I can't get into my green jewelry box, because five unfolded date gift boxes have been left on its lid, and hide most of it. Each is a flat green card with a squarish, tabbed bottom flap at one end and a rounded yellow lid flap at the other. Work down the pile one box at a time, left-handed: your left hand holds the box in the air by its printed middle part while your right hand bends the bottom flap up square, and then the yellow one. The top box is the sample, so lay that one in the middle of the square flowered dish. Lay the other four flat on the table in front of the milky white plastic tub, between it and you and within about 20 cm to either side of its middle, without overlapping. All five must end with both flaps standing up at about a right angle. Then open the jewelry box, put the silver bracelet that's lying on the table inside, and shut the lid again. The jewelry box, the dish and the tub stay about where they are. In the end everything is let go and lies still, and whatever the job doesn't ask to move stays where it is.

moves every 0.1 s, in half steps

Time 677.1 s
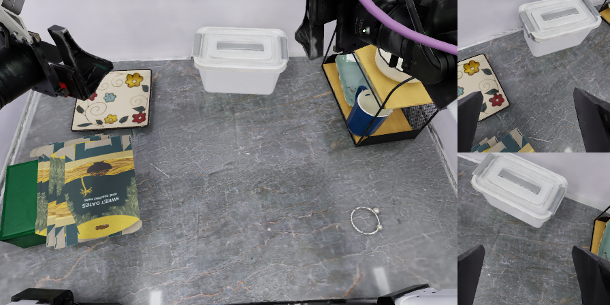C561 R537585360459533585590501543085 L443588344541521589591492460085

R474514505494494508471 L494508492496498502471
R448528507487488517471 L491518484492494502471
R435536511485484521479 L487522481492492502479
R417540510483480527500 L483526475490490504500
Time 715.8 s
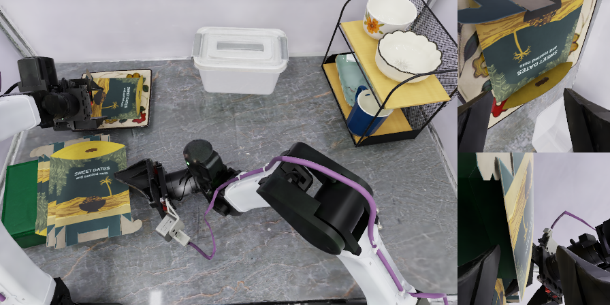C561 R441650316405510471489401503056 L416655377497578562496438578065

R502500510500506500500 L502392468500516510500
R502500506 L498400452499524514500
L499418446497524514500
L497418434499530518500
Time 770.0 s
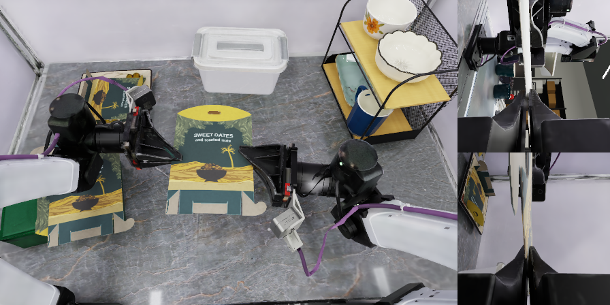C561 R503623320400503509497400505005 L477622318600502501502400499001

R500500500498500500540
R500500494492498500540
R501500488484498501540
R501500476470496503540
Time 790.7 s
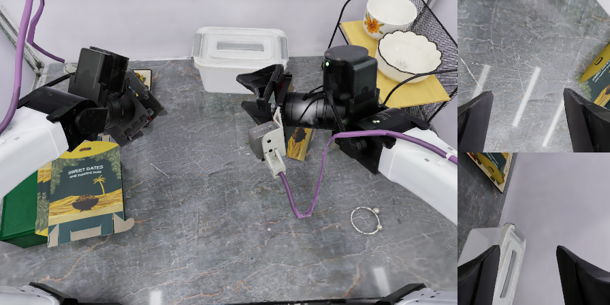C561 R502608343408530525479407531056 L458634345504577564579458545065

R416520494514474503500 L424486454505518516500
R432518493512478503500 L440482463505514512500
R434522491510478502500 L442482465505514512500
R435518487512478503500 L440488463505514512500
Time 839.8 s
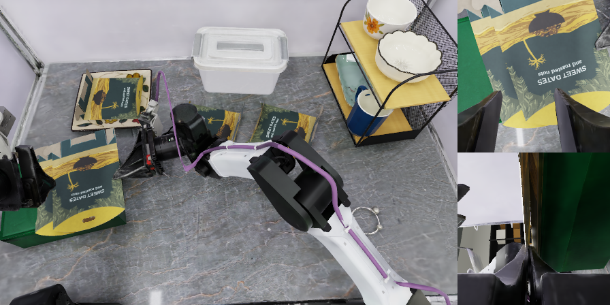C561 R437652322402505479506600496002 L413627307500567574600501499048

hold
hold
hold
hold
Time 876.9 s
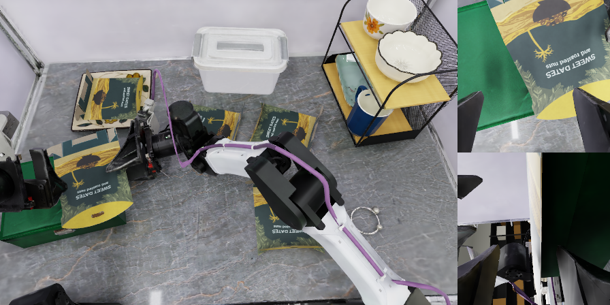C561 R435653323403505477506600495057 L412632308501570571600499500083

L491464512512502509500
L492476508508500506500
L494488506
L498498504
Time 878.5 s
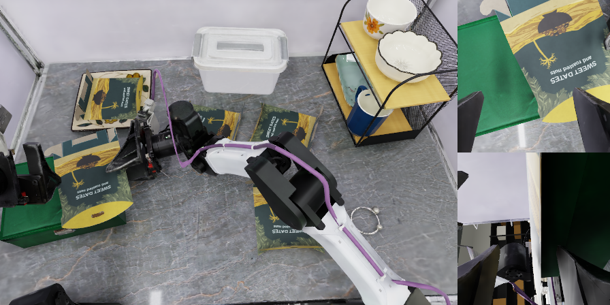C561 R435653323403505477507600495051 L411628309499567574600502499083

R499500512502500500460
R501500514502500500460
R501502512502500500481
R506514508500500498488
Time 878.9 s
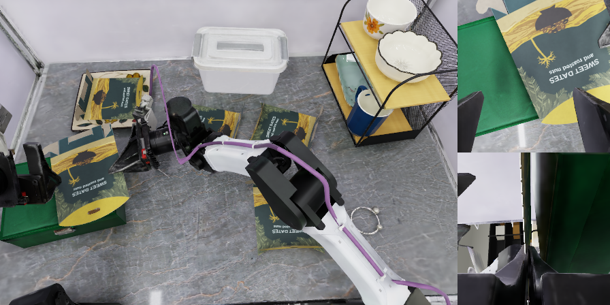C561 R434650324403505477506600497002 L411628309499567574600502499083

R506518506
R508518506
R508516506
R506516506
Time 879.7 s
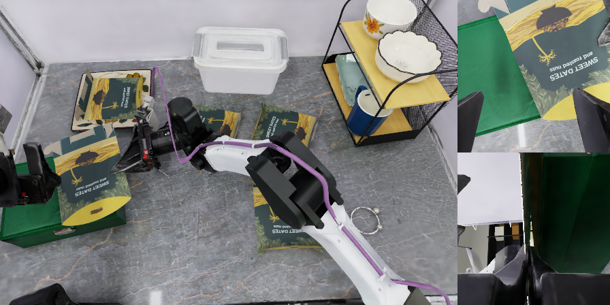C561 R434652325403506477507600496002 L411628309499567574600502499083

hold
hold
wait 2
R508482500 L521500523505502484482
R514460501 L540498548510504468483
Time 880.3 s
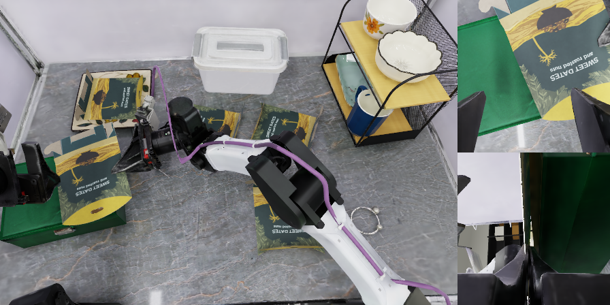C561 R435652325403506477507600496002 L411628310500567575600500499073

R512460501 L538498546509504470487
R538448496498504500499 L551494555514508461500
R560436493498510502499 L561490559514508455500
R556438493500510502499 L556488547514508463500
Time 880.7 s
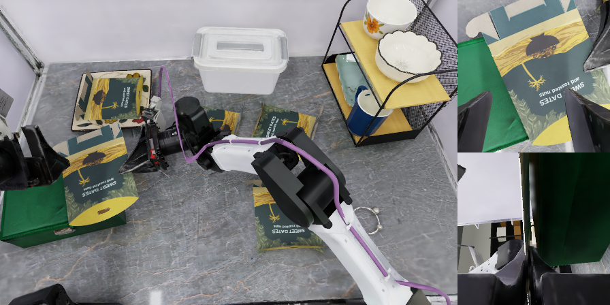C561 R440651324403507478509599494002 L416627318511562577599485498067

R564436497504512506499 L558494541510510460500
R568436495506512510499 L556496535508510460500
R579438486506514510499 L558498535508512458500
R585428490507516512499 L564502533504514458500
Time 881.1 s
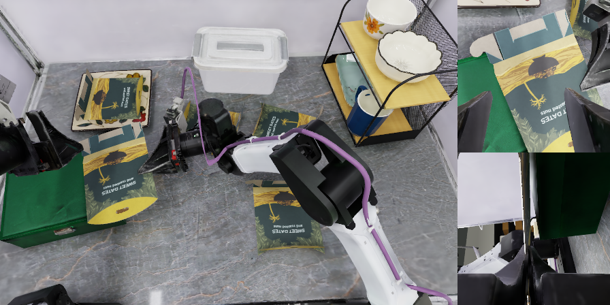C561 R452650324402508484510599491002 L423625325523556580595470494067

R586424492509516512499 L567504529502514456500
R584424492511516515499 L567500527502514456500
R585424490511516515499 L567500523500516456500
R585426488511516515499 L565500519498516456500
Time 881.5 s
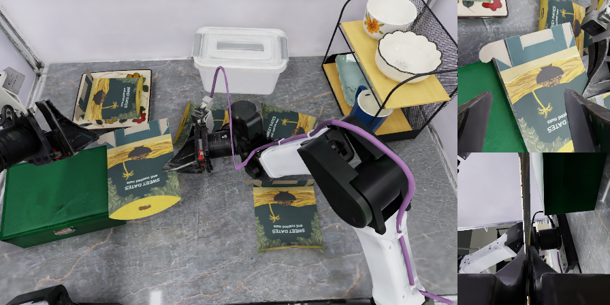C561 R466646324401507492508599491002 L430625330536550579588453489067

R585432484509514512499 L565498517498518458500
R585428484509514512499 L566498511496518458500
R585426482509514512499 L568498507494520458500
R583426480509512512499 L566498503494520458500
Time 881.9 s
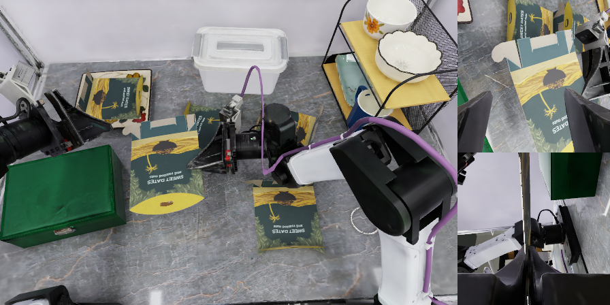C561 R479642323400505501505599491002 L438623334549543576577438484067

R581422480509510512499 L564500499492522458500
R581420480510510510499 L562500495490522459500
R579422478508510510499 L560498493490522459500
R579424474506510508499 L561498489488524461500
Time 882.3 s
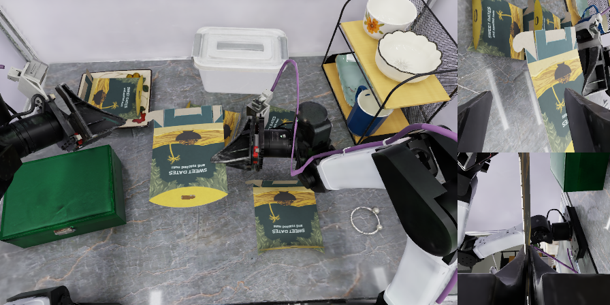C561 R492634323400502509501600493002 L445622336561536570564426482067

R579428474504508508499 L561500485488526461500
R577436472502508506499 L559500481486526463500
R553454475500504504499 L561500475484530461500
R527472475 L566500469480534459500
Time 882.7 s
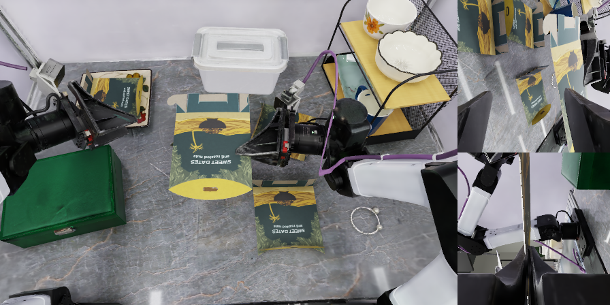C561 R503625323401498515498600498002 L452622336573528562549415480067

R505488476494496502499 L568500463476538457500
R499498478492496500499 L566502457472540457500
R499498480494498500499 L561502449470542458500
R499498480494498500499 L557500445470544460500
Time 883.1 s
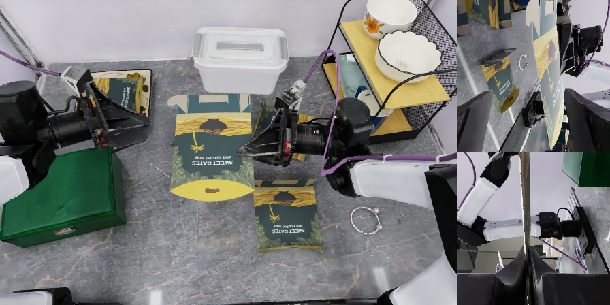C561 R503625322401499514498600497002 L460622334585521549532407484067

R499494482 L551500438468544464500
R499490488 L547502436468546466500
R500490494 L547504436469546472500
L545504442473546477500
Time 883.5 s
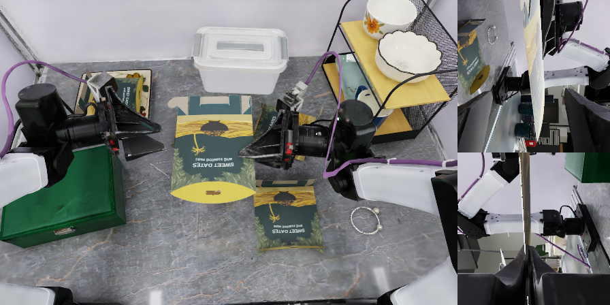C561 R504624320401499514498600495002 L468622328596511527513401494067

L536504450479538481500
L528500461487532485500
L522498469492526490500
L521500473494522492500
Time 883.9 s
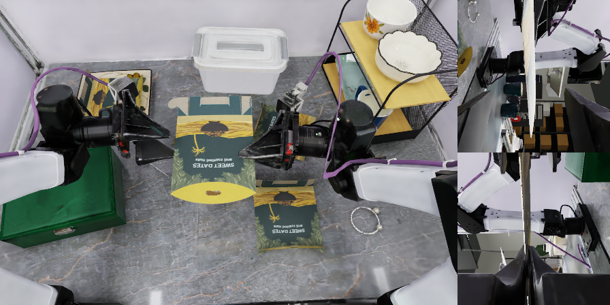C561 R504624320401499514498600495002 L472622325599506514506400498067

L521500477494520494500
L519500481494518494500
L519500483496518494500
L519498487498516494500
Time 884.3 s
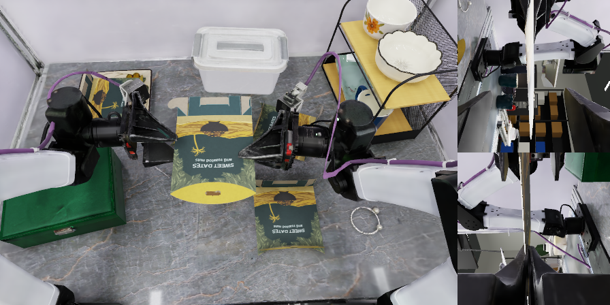C561 R504624320401499514498600495002 L475623323600503507503400500067

L513496489498512496500
L506494490500510498500
L500492492500506498500
L500494492500506500500
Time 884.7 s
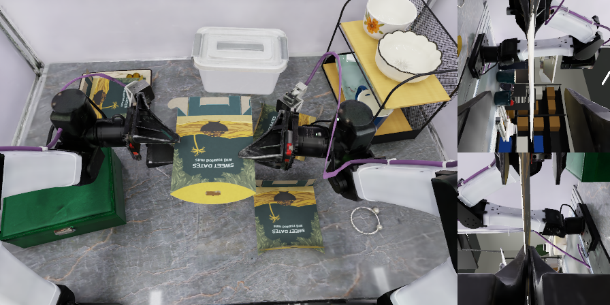C561 R504624320401499514498600495002 L476623323600502505502400500067

L500494494
L500496494
L500496494
L500498496
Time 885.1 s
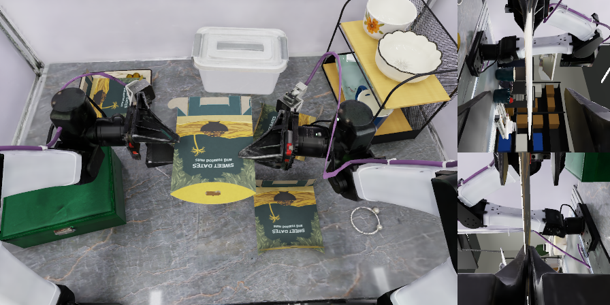C561 R504624320401499514498600495002 L476623323600502503502400501067

L500498496
hold
L500496498
L500496500
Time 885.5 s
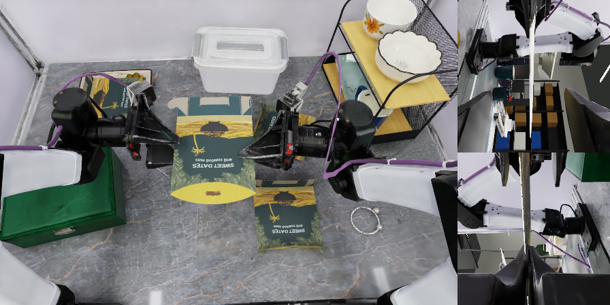C561 R504624320401499514498600495002 L476623322600502502502400502067

L500494500
L500494500
L500494500
hold
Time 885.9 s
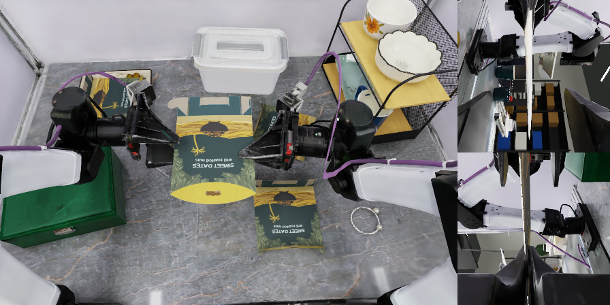C561 R504624320401499514498600495002 L476622322600502502502400501067

hold
hold
hold
L506502500500500500460
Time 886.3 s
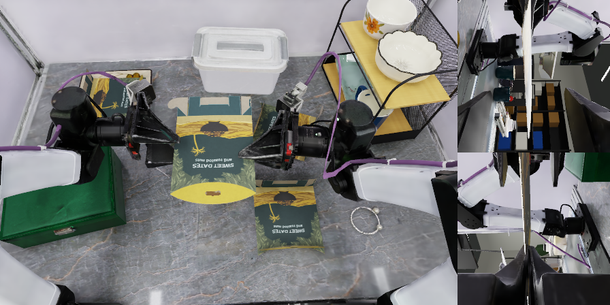C561 R504624320401499514498600495002 L476622322600502502502400500061

L512500503500500500460
L514500503500500500460
L510502504500498500471
L504504508498496500476
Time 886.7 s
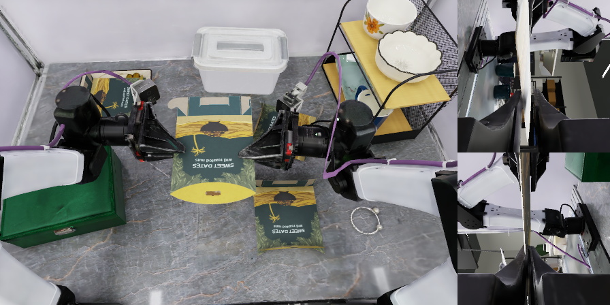C561 R504624320401499514498600495002 L478622321600502500502400499005

L500504510498494500491
L500504510
L500504510
L500506508
L500504506
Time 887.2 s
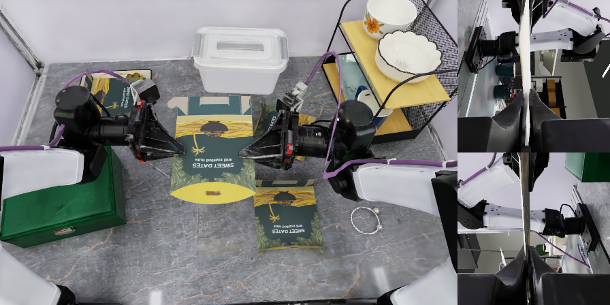C561 R504624320401498514498600495002 L478622321600502500502400499001

L502506506
L502506506
L502506506
L500506506
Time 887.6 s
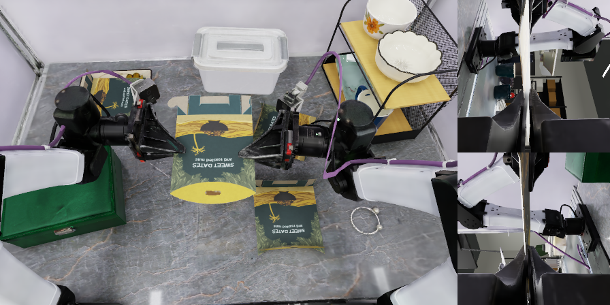C561 R504624320401498514498600495002 L478621321600502500502400499001

L500506504
L500506504
L502506504
L502506504
L502506504
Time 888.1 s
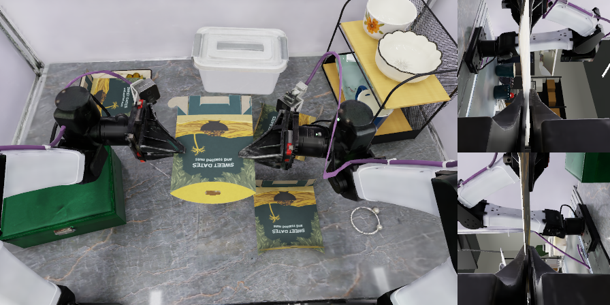C561 R504624320401499514498600495002 L478622321600502500502400499001

L500504504
L500504504
R500502500500500500540 L500504504
R500502500500500500540 L502504502
R500500506508500500540
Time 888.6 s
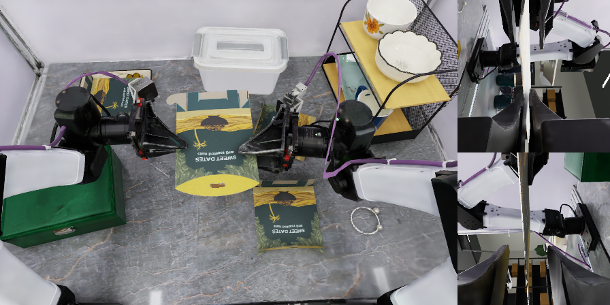C561 R504624320401499514498600494039 L479622324600502506502400500001

R501498514516498501540 L499502484498510500499
R501496526530496499540 L497502480498512500499
R502494540542494500527 L495502480498512500499
R502486550554494501506 L497502480498512500499
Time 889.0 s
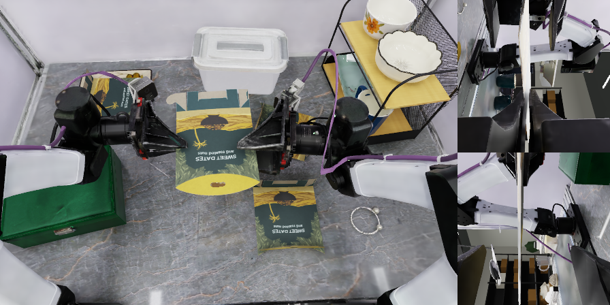C561 R503625322401499511499600504083 L479622324600502506502400500001

R505484556560494501500 L497502484498510500499
R509486557562494499500 L499502488500508500499
R509488559564494499500 L498502494
R509488557564494499500
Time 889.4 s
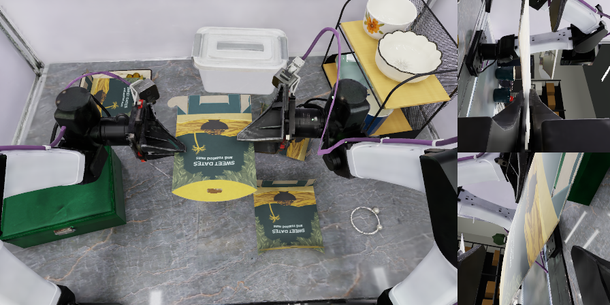C561 R503624329400497506499595530084 L478622322600502502502400500001

R509492557562494499500
R510494545546496498500
R510494543542498498500
R510494539540498500500
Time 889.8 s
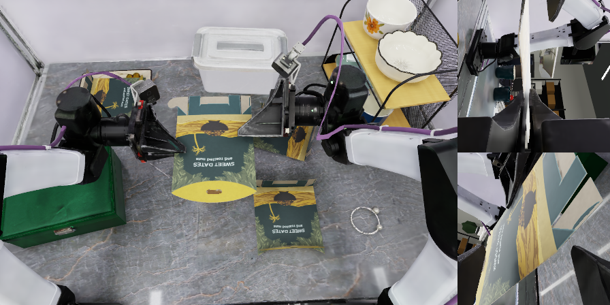C561 R503624334400497502499586550084 L478622322600502501502400500001

R510492543540498500500
R510494537530500499500
R510492535526500499500
R508492532526500499500
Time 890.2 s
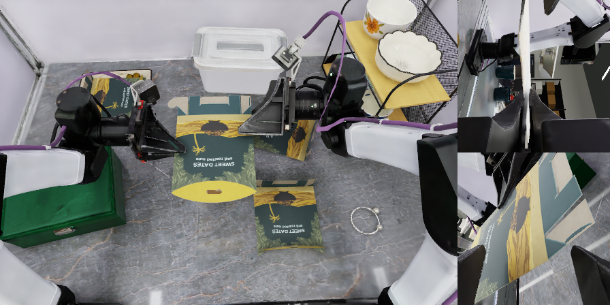C561 R504624337400497500498579561084 L478622322600502501502400500001

R508490536528498499500
R510492539528498501500
R510494537526500501500
R511494529518500501500
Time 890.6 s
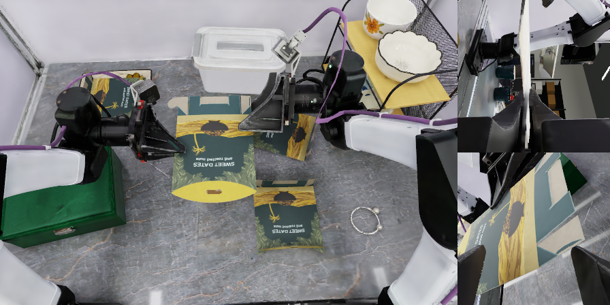C561 R504625340400498498497572569084 L478622322600502501502400500001

R509492522514502501500
R509488520510502500500
R509488520508502500500
R509488520508502502500
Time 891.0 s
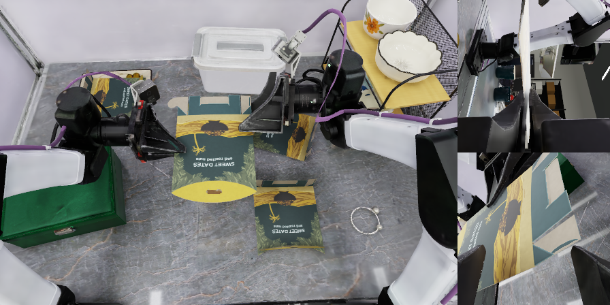C561 R504625340400498498497571571084 L478622322600502501502400500001

R509486518508502502500
R507490516506502502500
R504494510
R500496504
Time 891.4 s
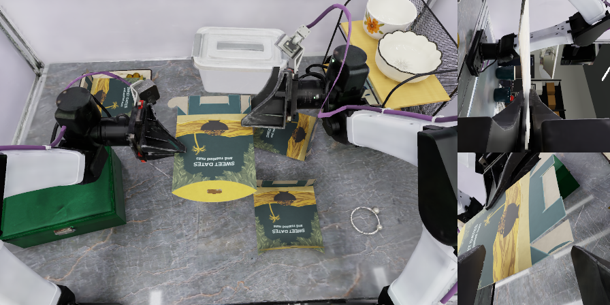C561 R505624342400498499497569572084 L478622322600502502502400500001

hold
hold
hold
hold
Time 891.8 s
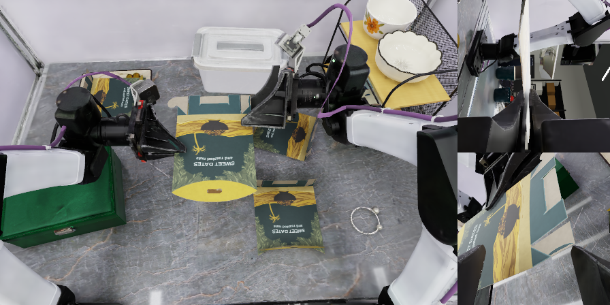C561 R505623343400497499497568574084 L478622322600502502502400500001

hold
hold
R496488498514500499500
R494476496532498500500
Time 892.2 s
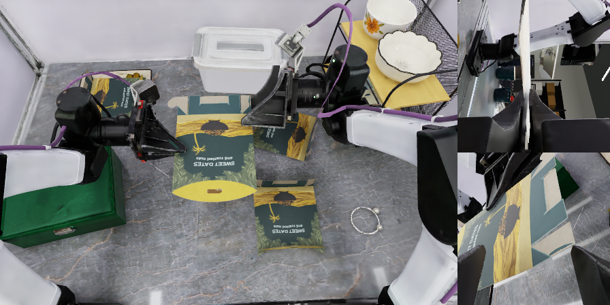C561 R505623343400497498497567574084 L478622322600502502502400500001

R492466492546498500500
R491454486558496501500
R493446474564496501500
R496442466568498501500
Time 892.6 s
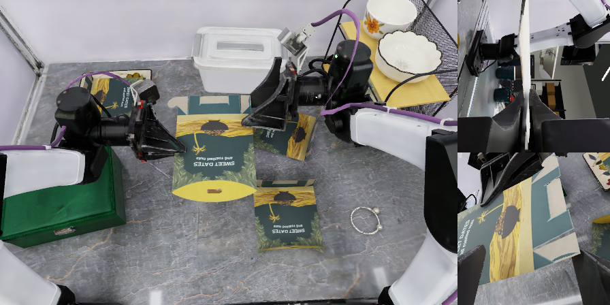C561 R505620343400498498497549587084 L478622322600502502502400500001

R494452456566498501500
R494470450560498501500
R497494446550500498500
R497506446544500498500
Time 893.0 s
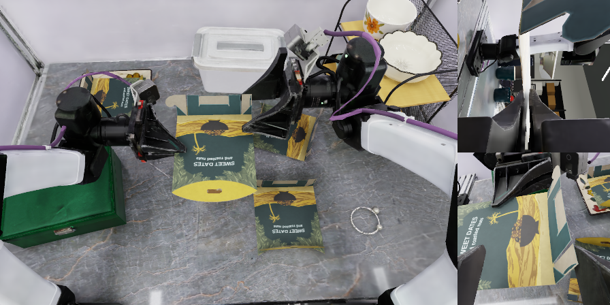C561 R505614337400497495494522597084 L478622322600502502502400500001

R498508450536502498500
R498506456532502500500
R498504468522502499500
R497504478514504499500
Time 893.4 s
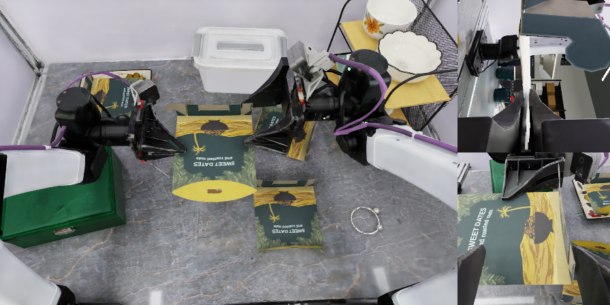C561 R505615332400498494493508599084 L478622322600502502502400500001

R496500490510504498500
R496498498506504498500
R498492508506504498500
R497484518506504498500
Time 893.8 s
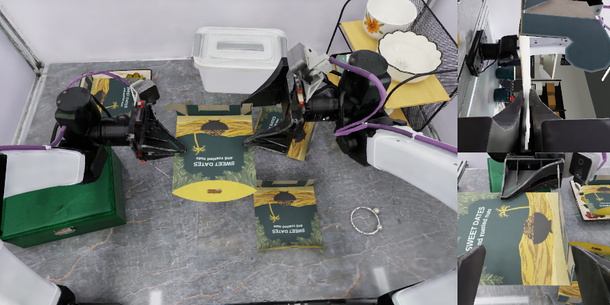C561 R505614333400498494494505600084 L478622322600502502502400500001

R495468520516502499500
R495460514524502499500
R493472484530502499500
R492482454536502500500
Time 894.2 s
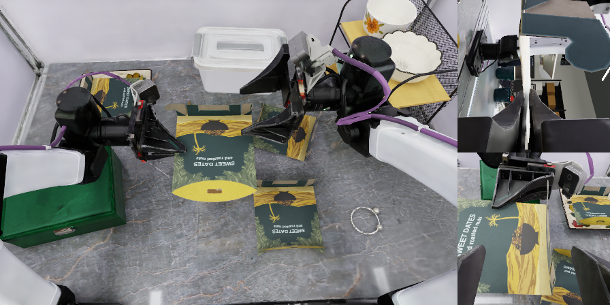C561 R504610335400498494494496600084 L478622322600502502502400500001

R492490424540502500500
R491500401542502500500
R492510420534504500500
R494520426532506500500
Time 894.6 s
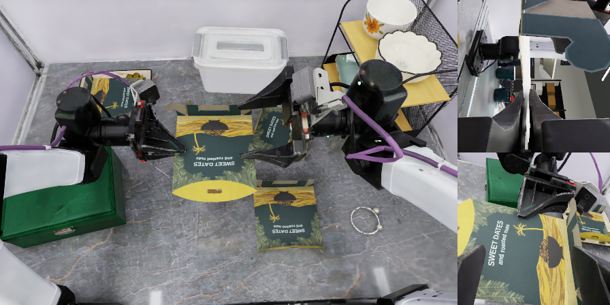C561 R503607322400498491492476597084 L478622322600502502502400500001

R495524428534508500500
R495524436530508499500
R493518430534506500500
R493520430536508500500
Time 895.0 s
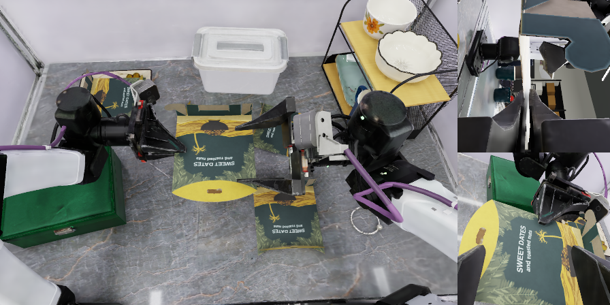C561 R502609312400499491492464593084 L478622322600502502502400500001

R497526442528508499500
R494540454526508499500
R493552470524510497500
R493572486518510497500
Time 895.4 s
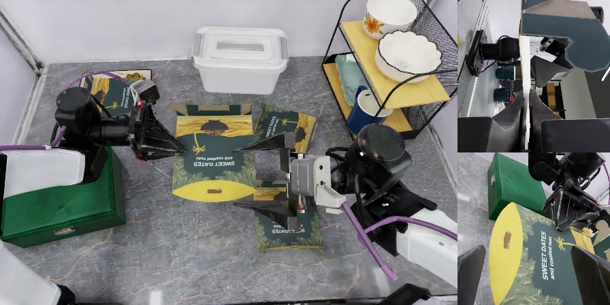C561 R501612303400499491493452587084 L478622322600502502502400500001

R490570496518508499500
R495548520516508501500
R494536532510506500500
R498514532498506500500
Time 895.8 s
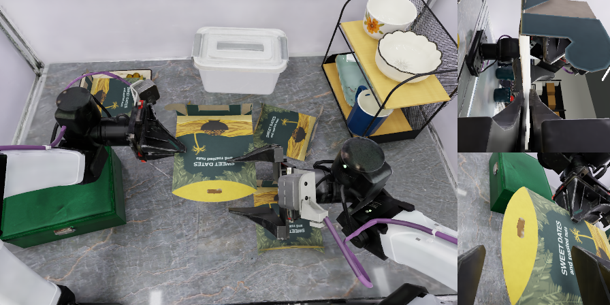C561 R499621303400501492492449586084 L478622322600502502502400500001

R503498528486504501500
R503478526472504501500
R501464524460502502500
R499468518448500499500
